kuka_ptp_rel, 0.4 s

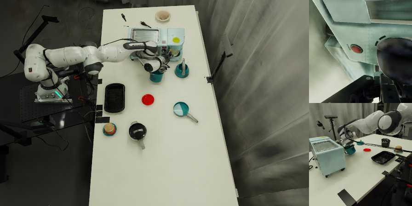R joints -5 88 16 -34 70 154 -14, 924 71 63, 72 51 -47, 38 28 88, 3. Camera 474 -960 1403, 12 43 -89, 96 -29 -1

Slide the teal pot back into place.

PTP_REL {A1 0.11, A2 -0.55, A3 -0.15, A4 -0.52, A5 -0.06, A6 0.26, A7 0.15}
GRIP(18.1)
